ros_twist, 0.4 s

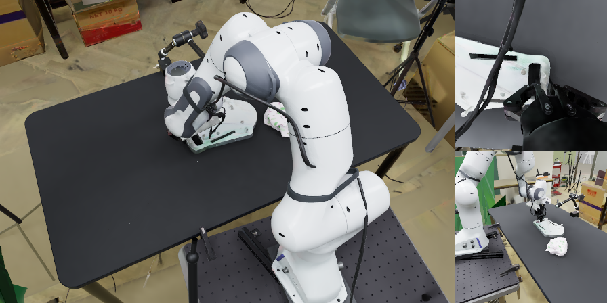R 521 189 13, -1 0 -100, -20 98 1, 22. Camera -218 303 1100, 50 -18 -85, -33 -94 0

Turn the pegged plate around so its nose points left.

twist: {linear: {x: -0.069, y: -0.031, z: 0.008}, angular: {x: 0.00, y: 0.01, z: 0.66}}
gripper: {position: 0.000}
